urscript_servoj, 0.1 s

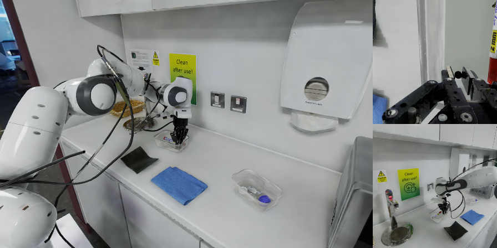R joints 22 40 -15 -77 10 105 85, 663 125 21, -20 -4 -98, 96 18 -20, 19. Camera 46 -538 574, 65 63 -43, 69 -72 -2
servoj([0.3779, 0.6918, -0.2651, -1.3469, 0.1767, 1.8243, 1.4760])
rq_move(200)

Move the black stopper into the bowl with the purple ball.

servoj([0.3812, 0.6739, -0.2621, -1.3889, 0.1817, 1.8720, 1.4654])
rq_move(201)
